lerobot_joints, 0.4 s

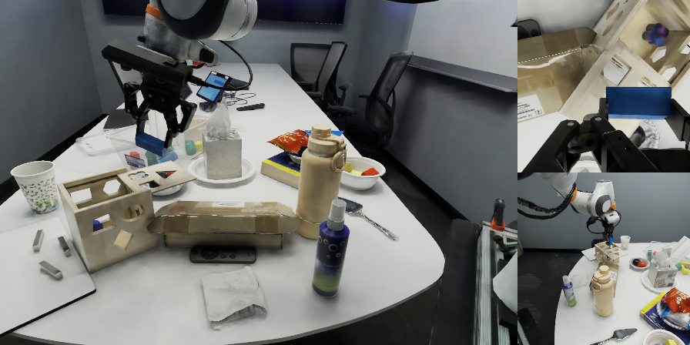R joints 11 25 5 -101 2 141 79, 695 203 234, 23 14 -96, 88 39 27, 59. Camera 189 568 450, 50 -75 -44, -82 -57 3
{"j1.pos": 10.7, "j2.pos": 25.1, "j3.pos": 5.1, "j4.pos": -100.7, "j5.pos": 2.3, "j6.pos": 141.2, "j7.pos": 79.2, "grip.pos": 66}

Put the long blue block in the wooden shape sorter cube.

{"j1.pos": 18.6, "j2.pos": 42.2, "j3.pos": 3.3, "j4.pos": -76.9, "j5.pos": -2.4, "j6.pos": 134.6, "j7.pos": 86.4, "grip.pos": 21}
